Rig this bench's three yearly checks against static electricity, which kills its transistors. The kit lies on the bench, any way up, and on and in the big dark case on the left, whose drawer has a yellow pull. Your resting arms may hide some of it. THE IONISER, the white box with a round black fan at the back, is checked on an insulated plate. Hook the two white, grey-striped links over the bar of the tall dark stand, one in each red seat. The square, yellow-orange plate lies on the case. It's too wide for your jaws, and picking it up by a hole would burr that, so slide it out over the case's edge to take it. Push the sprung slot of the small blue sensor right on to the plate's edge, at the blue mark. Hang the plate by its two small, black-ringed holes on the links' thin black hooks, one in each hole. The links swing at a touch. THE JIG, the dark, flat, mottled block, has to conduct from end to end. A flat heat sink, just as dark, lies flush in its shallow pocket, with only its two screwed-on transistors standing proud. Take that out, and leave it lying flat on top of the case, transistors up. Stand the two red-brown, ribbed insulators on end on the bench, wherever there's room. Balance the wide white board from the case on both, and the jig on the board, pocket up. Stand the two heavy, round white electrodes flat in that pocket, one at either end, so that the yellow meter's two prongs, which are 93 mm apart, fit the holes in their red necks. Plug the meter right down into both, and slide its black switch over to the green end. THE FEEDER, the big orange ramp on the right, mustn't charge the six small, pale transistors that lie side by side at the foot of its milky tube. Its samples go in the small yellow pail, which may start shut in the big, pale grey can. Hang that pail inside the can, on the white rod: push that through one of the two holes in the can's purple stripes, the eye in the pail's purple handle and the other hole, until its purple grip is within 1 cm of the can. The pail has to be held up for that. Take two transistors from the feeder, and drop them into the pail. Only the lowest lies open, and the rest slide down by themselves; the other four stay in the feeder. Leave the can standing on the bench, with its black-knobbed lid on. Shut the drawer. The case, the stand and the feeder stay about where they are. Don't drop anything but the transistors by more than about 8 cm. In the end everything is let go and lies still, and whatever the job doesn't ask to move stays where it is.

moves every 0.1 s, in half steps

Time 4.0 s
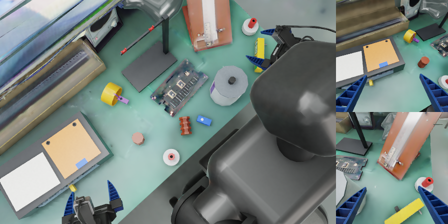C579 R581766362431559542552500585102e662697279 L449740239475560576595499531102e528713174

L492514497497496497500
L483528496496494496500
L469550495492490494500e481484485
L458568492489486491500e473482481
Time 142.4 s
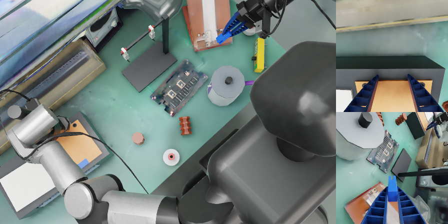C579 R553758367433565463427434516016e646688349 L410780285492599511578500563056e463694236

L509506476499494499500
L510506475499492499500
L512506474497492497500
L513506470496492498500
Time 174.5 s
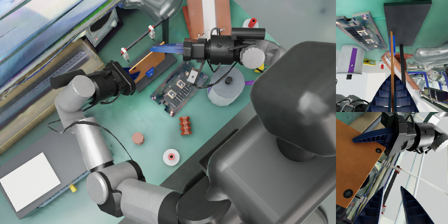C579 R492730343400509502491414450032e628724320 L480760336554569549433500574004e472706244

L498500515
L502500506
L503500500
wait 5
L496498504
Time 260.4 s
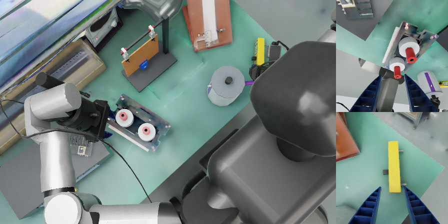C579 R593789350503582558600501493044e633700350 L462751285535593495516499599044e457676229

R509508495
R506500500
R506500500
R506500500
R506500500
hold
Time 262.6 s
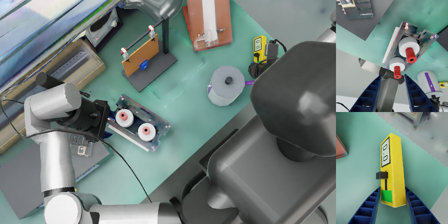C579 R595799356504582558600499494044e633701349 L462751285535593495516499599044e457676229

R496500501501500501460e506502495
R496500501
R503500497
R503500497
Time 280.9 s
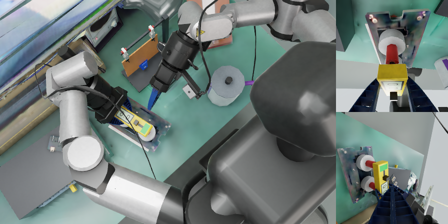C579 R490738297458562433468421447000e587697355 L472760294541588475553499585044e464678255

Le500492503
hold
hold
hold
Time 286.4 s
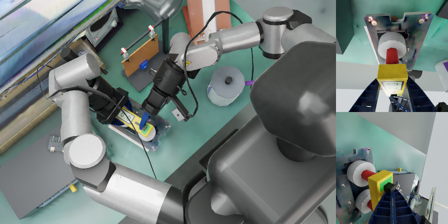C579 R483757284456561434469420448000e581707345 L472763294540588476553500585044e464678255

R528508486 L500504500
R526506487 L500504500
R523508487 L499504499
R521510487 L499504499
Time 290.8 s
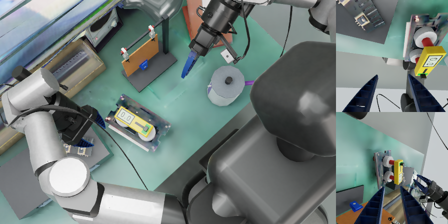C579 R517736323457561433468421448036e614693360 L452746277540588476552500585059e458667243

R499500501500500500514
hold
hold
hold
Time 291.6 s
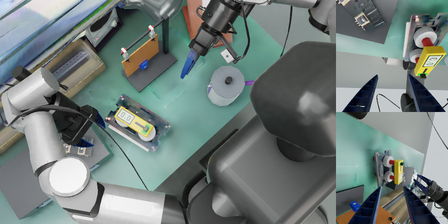C579 R517736323457561433468421449044e614693360 L452746277540588476552500585059e458667243

hold
hold
hold
hold
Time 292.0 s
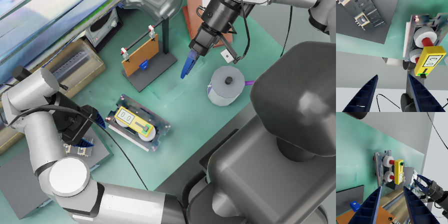C579 R517736323457561433468421449044e614693360 L452746277540588476552500585059e458667243

hold
hold
hold
hold
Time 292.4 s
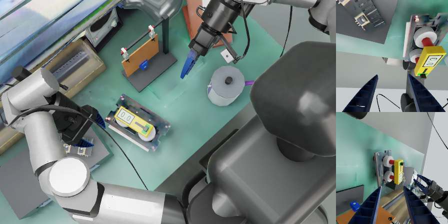C579 R517736323457561433468421448044e614693360 L452746277540588476552500585059e458667243

done
